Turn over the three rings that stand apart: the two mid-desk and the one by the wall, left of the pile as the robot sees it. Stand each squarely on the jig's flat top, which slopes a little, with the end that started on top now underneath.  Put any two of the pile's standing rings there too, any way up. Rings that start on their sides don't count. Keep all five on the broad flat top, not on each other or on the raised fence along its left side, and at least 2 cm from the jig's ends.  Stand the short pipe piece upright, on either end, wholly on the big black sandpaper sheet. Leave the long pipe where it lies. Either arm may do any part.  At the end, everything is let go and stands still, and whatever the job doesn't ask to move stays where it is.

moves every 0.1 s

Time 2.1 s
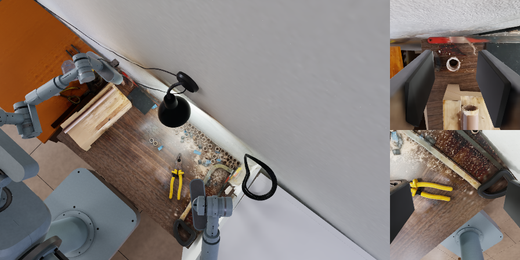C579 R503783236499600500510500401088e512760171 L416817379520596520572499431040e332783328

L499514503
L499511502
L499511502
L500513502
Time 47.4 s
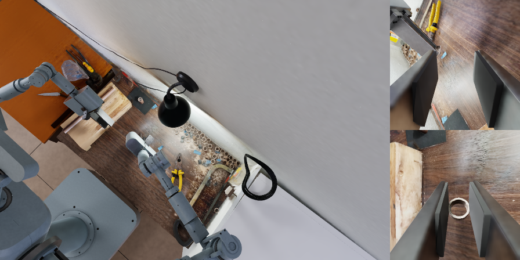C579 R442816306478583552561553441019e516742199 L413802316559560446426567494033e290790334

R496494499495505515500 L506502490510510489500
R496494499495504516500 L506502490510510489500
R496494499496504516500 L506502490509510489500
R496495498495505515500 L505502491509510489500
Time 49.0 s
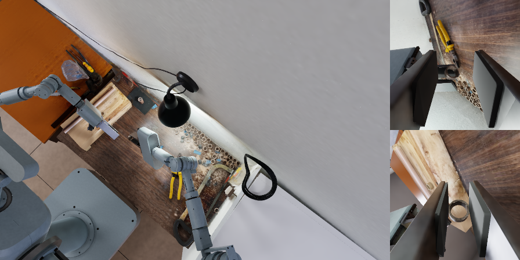C579 R435809305439565545512564424019e514751188 L419803305563553444471584547033e289791333

R498498499498501505500 L502501497503504496500
R499499500499501503500 L501501498502502498500
R499499500499501503500 L501500498502501498500
R499498500499501504500 L502500497502503497500e497496509
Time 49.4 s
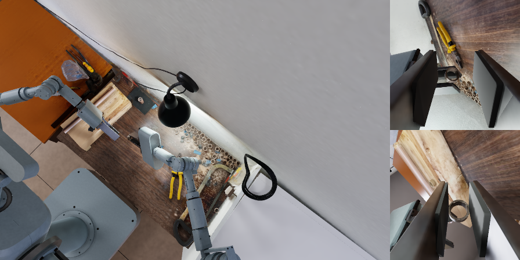C579 R435808305436562545508563423019e514752188 L420803304563552443476583550033e289791333

R499499500499501504500 L501501498502503497500e498494512
R498499499499501504500 L501501499503502498500
R499499499499501503500 L501501498503502498500
R499499500499501503500 L501500498502502498500
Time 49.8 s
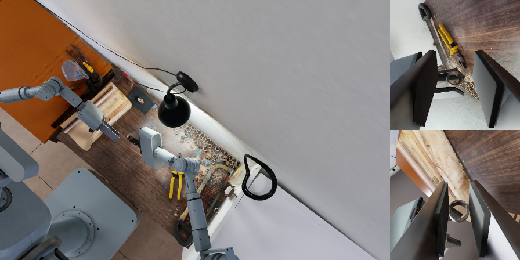C579 R434807305433559545503562422019e513754187 L421804303563552443481582554033e288789336

R499498500499501503500 L501500498502502498500e498495510
R499499499499501503500 L501500498502503497500e497493513
R499499500499500503500 L500501499502502498500
R499499500499500503500 L501501499502501499500
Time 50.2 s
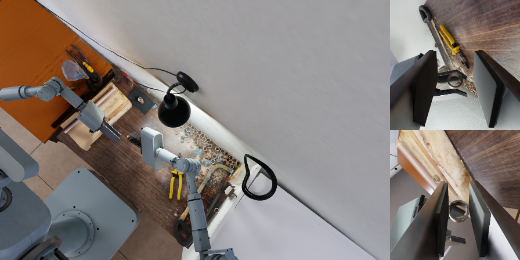C579 R434807305431557544499561421019e512755186 L421804302563552442485581557033e288788339

R499499500499501503500 L501501498502502498500
R499499499499501503500 L501501498502502497500e498494511
R499499500499501503500 L501500498502502498500e498492514
R499499500 L500501500502503499500
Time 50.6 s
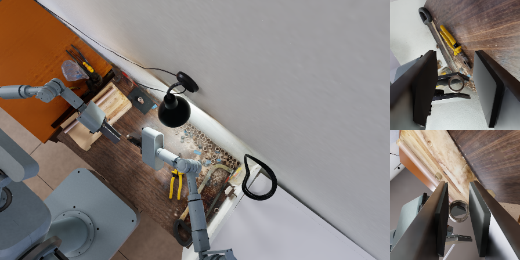C579 R434806305429555545496560420019e512756185 L422804301563551442490580559033e287786342

hold
hold
hold
hold
L506502500
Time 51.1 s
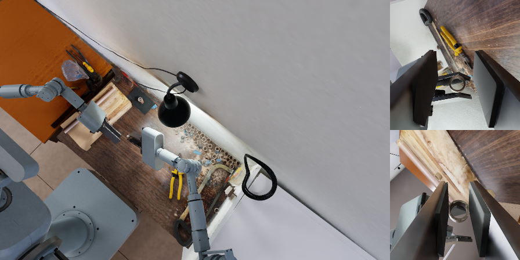C579 R434806305429555545496560420019e512756185 L422804301563551442491580560033e288786343

L512503500
L513503500500499499500
L511502500
L510502499e508495508
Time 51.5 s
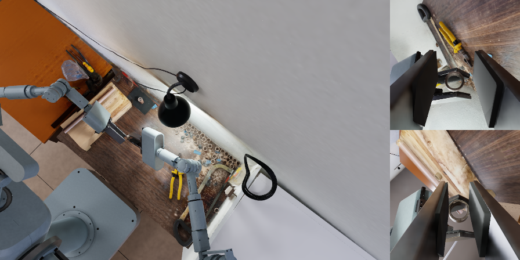C579 R434806305429555545496560420019e512756185 L427805301564550442491580560033e292786342

L510501500e508494510
L508501501
L505500500500500500478
L501500500500500500478
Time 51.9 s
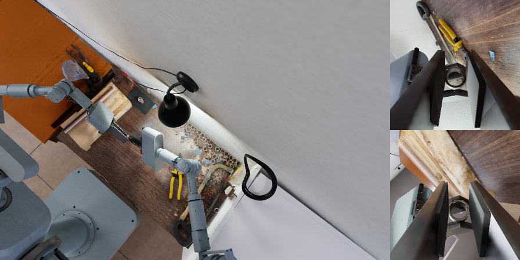C579 R434806305429555545496560420019e512756185 L430805301564551442491580560019e294785344

L500500500499500500494
L500500500500500500494
L500500500500500500494
R500501500500500501515 L501500500500500500504
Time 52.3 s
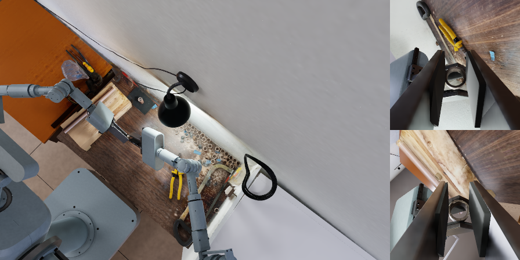C579 R434806305429554545495560420024e512756185 L430805301564550442491580560019e294785344

R500500500500500501515
hold
hold
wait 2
R504500500 L494500500
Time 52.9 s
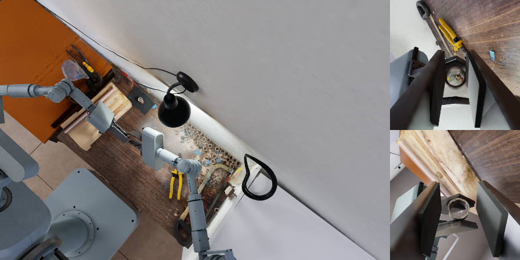C579 R434806305428554544495560420033e511756185 L430805301564550442491580560019e294785345

R508501500 L488499501499500501500
R509502501 L486499501
R508501501 L487499501499499501500
R510501501500500499500 L489500506495494506500
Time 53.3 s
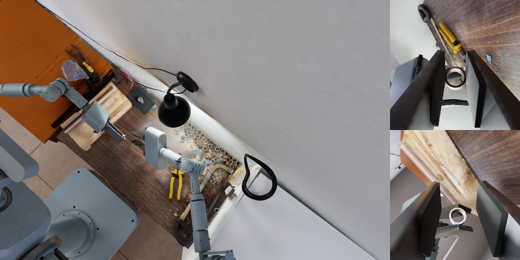C579 R437807305428554544495560420033e512756185 L425805302564551442487581557019e289784345

R512503501500500497500 L492500511492491510500e492497504
R510504504501501493500 L494500512491491510500e496498503
R507504506502501489500 L494500512490490511500
R506504506503501487500 L494500513491490511500
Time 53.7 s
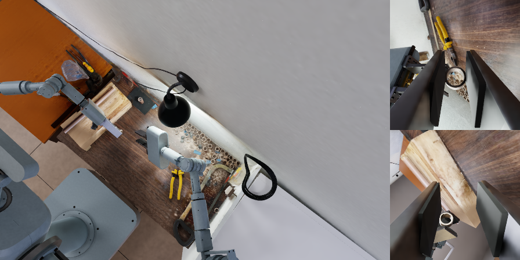C579 R441809307436562546502561421033e514752186 L422805307563554444465584541019e287784346

R506505506503501487500 L494500513491490511500
R505505506502500487500 L495499512490490511500
R506504507502500487500 L495499512491490511500
R506503507503501487500 L494500513491490511500e501503495
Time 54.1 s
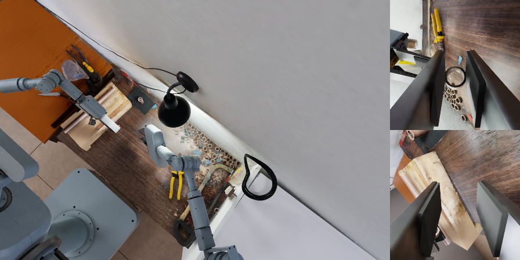C579 R445811309451572549513562423033e516747190 L419805313562557446445581522019e286784346

R505504507503501487500 L494500513491490511500e502504494
R504504507502500487500 L495499512490490511500
R504503507502500487500 L495499512490490511500
R505503507503500487500 L495499513491490511500
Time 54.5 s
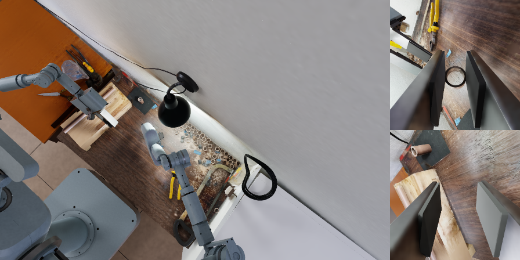C579 R448813312467578553524561425033e517743195 L416805318560560446430571500019e287784345

R505504507503500487500 L495500513491490511500
R505504507503501488500 L494500513491490511500
R504504507503501488500 L494499513491490511500e505502496
R504504507502500487500 L495499513491490511500e506503495
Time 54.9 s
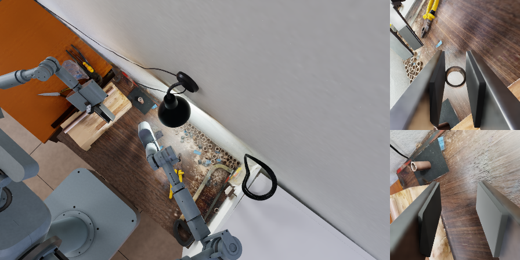C579 R451816315484581556535558426033e515742201 L413805324557563447419556479019e288783346

R504504507502500487500 L496499512490490510500
R504504507502501488500 L495500512490490511500
R503504507502500487500 L495499512491490511500
R503504507503500487500 L495499513491490511500
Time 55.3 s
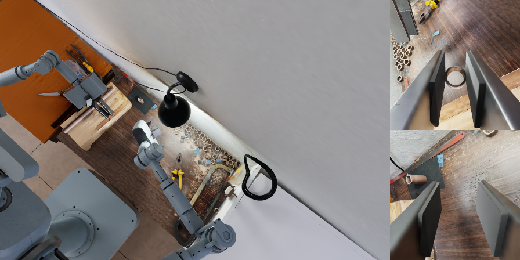C579 R453817318501581559545552428033e511743208 L411805329554564446416536459019e290783347

R503504507503501488500 L494500513491490511500e507501498
R503504507502501488500 L494499513491490511500e508502496
R503504507502500488500 L495499512490490511500
R503504507502500488500 L495499513490490511500
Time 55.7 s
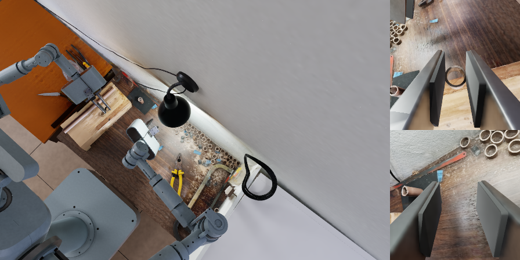C579 R456819322517577562554545429033e506745214 L408805334551566444419514442019e292783347

R503505506502501488500 L495499513491490511500
R503505506503501487500 L496503512492491510500e507501497
R503505507502500487500 L496507510492492509500e507504494
R501503505501500492500 L498505506495495505500
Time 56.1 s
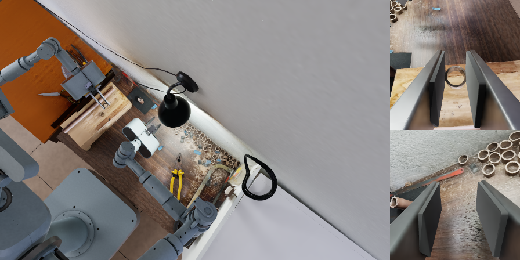C579 R458820324532570564561536429033e500748220 L406807339548566443427495432019e294783347

R501503504502500492500 L499508503498498502500
R503504505502501489500 L500512501
R502504506502501489500 L499513501499499501500
R500502504501500494500 L499508500e503505491
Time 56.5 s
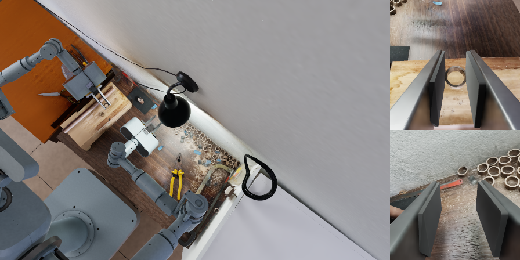C579 R460822327542563565565529430033e494750225 L406811340548566443428492431019e294783346

R501503503501500494500 L500509500e504506490
R505504505502501489500 L501512500
R503505506502501488500 L500514500
R500503503501500494500 L500508500
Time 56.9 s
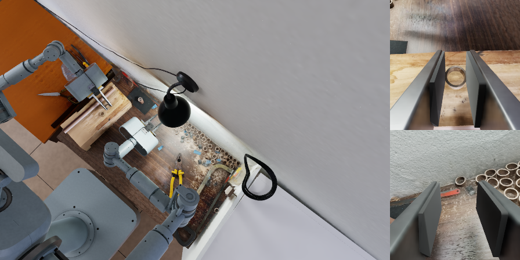C579 R461823329551555566568522429033e488753228 L406816340548566442428492431019e295785343

R500503503500500495500 L500506499
R504503505501500491500 L500509500
R503503505502500490500 L500509500
R502504504502501491500 L500507500e503504492
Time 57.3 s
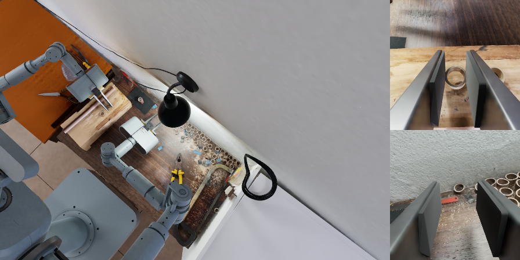C579 R463824330557548567569515430033e484755230 L406818340548566443429492431019e295785342

R502504504501501491500 L500504499500500500515e504504492
R502504504501500491500 L500501499500500500515
R502503505502500491500
R502504504501501491500
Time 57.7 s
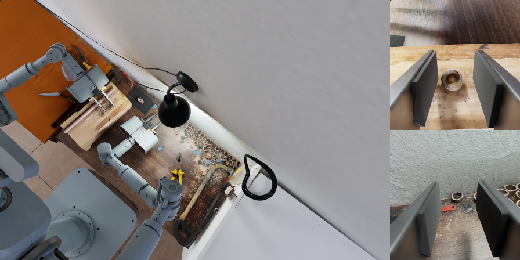C579 R465825333565536567570506429033e477758233 L407820340548566443429492431033e296786340

R502504503501501493500
R502503504501500495500e490510497
R503504504500500496500e493510495 L500494500
R504506503 L501488500e505501497
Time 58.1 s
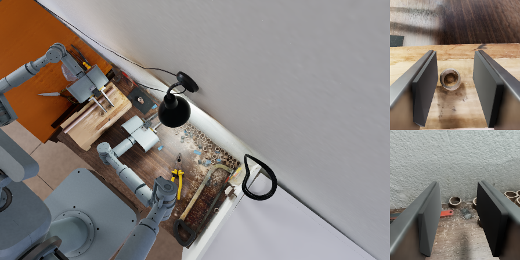C579 R466827334568530567570501429033e472761232 L406819340548566442428492431033e296786340

R503505503500500498500 L500487500e505501497
R503504503 L501488500
R503504503 L502489499
R503504503e496507495 L502489499
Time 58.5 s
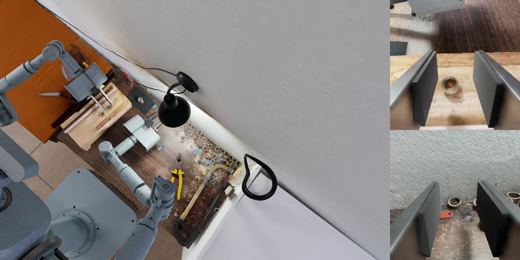C579 R468828335568529567570500428033e471762233 L406814340548566443429492431033e298786340

R503504503501500499500e495508494 L502489499
R503505501 L502490498
R503504501 L502491499
R503503502 L502492499e507502496
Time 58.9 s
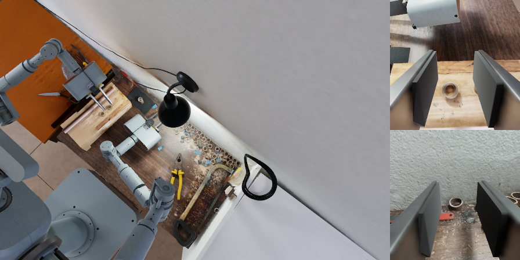C579 R469830337568528567570500429033e469764231 L407809339548566443428492431033e299786341

R502502502 L502493499e507502495
R502502502 L502493499
R502502502e496507495 L501494499
R502502501e496508494 L501495499
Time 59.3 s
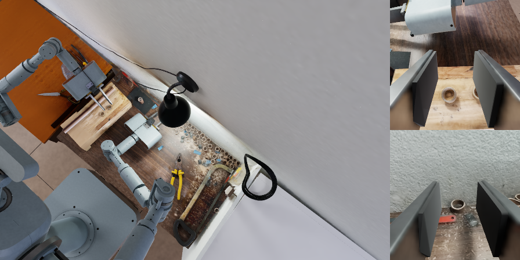C579 R469830338568528568571501429033e469765231 L408807338548566442428492431033e301786340

R500503500 L501496500
R501503500 L501496500
R501502501 L501496499
L501496499e506502495
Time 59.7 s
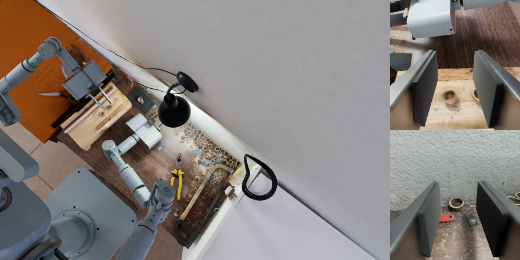C579 R470831338568528568570500429033e468766230 L408805338548566443428492431033e302786340

R501501500 L501496500e506502494
R501501501e497506496 L502496500
R501501501e496507495 L501498499
R501503499 L501498499
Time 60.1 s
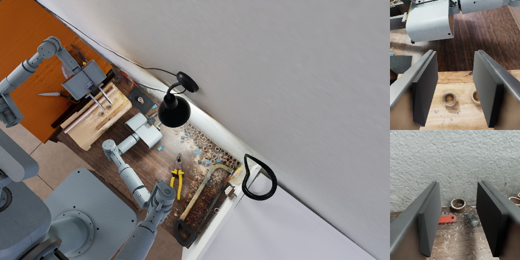C579 R469831339568528568570501429033e468767229 L408804338548566442428492431033e303786339

R501502499 L501498500
R501501500 L501498500
R501501501 L501497500
L500497500
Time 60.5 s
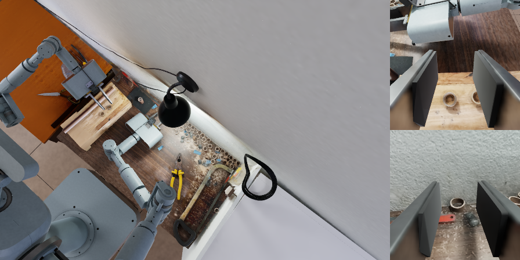C579 R470832339568528568570501429033e467768228 L409803338548566443428492431033e304786339

R501501500 L500498499e504502495
R501502500e496505496 L501498499e506502494
Re496506495 L501497499
R501502499 L501497500
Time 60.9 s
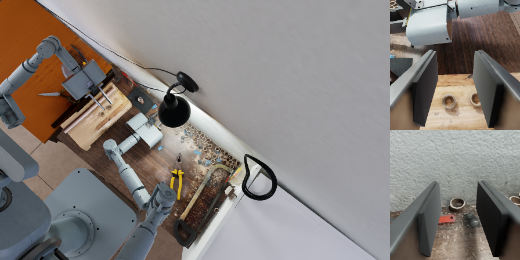C579 R470832339568528568570501429033e467769227 L409802337548566442428492431033e306786338

hold
hold
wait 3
R502505504
R505509507500501499500
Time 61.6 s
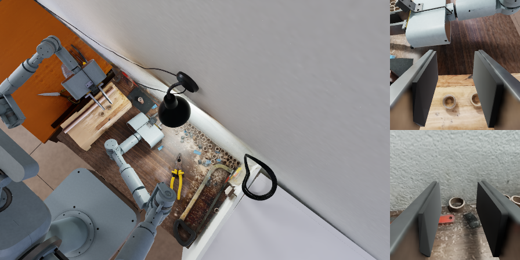C579 R472834340569528567570500428033e466769228 L409801337548566442428492431033e306786338

R505509507
R503507506
R504506505
R504505505
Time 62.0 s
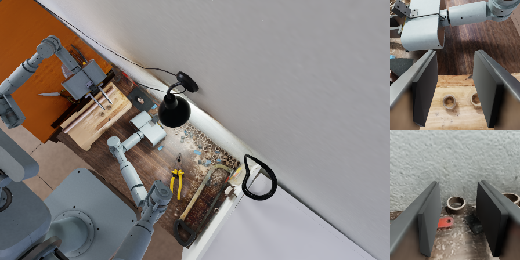C579 R474837343569527567569500428033e462769229 L409801337548566442428492431033e306786338

R504504504e495504498
R504503504e495505497
R504504503
R502502502500500500478
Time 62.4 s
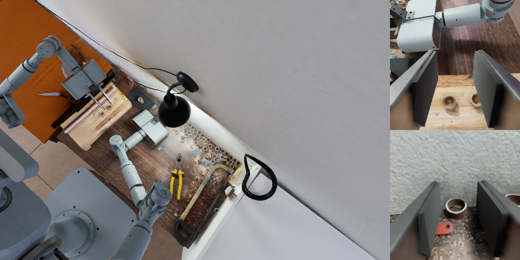C579 R476838344569527567569499428026e461770229 L409801337548566442428492431033e306786338

R500500501500500500478
R500500500500500500494
R500500500500500500494
R500500500500500500494
R498495498500500500504
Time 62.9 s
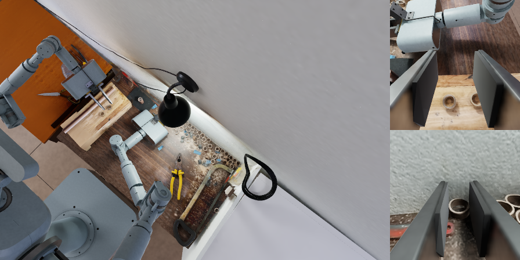C579 R475838344569527567570500428019e461770229 L409801337548566442428492431033e306786338

R497489497
R497488496
R497488496
R497488497
